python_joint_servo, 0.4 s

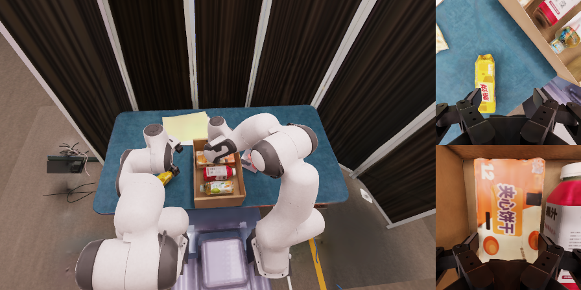R joints 15 20 16 -131 -12 150 79, 453 23 60, 0 -1 -100, -100 -9 0, 81. L joints 9 -43 -10 -170 -9 127 -1, 291 253 206, 0 -1 -100, -60 -80 0, 76. Camera -196 33 1198, 54 -1 -84, 1 -100 2
right.servo_j([0.256, 0.356, 0.274, -2.292, -0.204, 2.624, 1.381])
right.gripper.move(0.081)
left.servo_j([0.163, -0.747, -0.176, -2.966, -0.154, 2.223, -0.016])
left.gripper.move(0.076)

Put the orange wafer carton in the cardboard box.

right.servo_j([0.248, 0.340, 0.284, -2.291, -0.186, 2.603, 1.368])
right.gripper.move(0.085)
